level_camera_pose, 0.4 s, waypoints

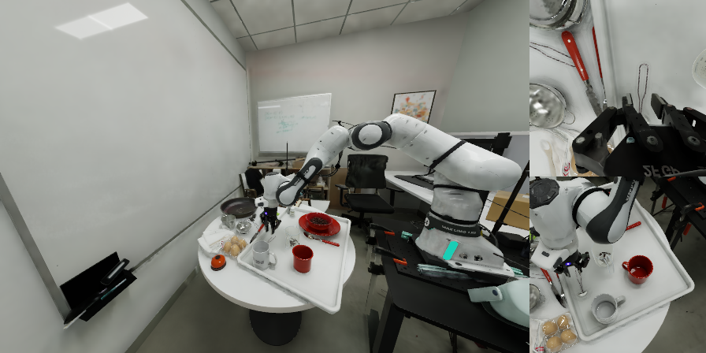R 13 523 740, -6 100 0, 78 5 -62, 35. Camera 585, -1 26 97, 100 3 0
R503631435494600500578505438035

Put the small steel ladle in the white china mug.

R506639437499600500579501438034
